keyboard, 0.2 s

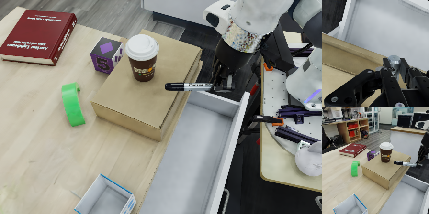R 138 506 387, -14 99 4, -2 3 -100, 20. Camera 647, 0 84 54, 100 0 0

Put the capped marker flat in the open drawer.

> d3 f2 s47 q8 l1 x20
